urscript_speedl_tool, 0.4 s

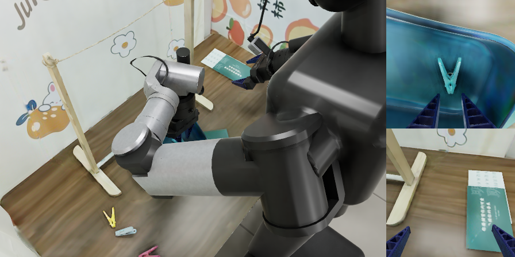R 161 823 763, -68 60 43, 53 -2 85, 103. L -33 883 536, 0 100 0, 72 0 70, 29. Camera 929, 0 84 54, 100 0 0

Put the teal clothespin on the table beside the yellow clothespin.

speedl(in_tool([0.000, 0.000, 0.000, 0.00, 0.00, 0.00]), a=5) # right
rq_move(0) # right
speedl(in_tool([0.000, 0.001, 0.037, 0.00, 0.00, 0.00]), a=5) # left
rq_move(185) # left
